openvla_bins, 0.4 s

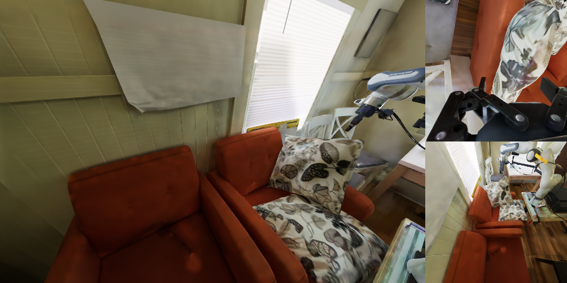R 880 -71 875, -43 82 37, -67 -2 -74, 87. Camera 548, 3 -86 -52

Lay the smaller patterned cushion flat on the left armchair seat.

128 128 128 128 128 129 254
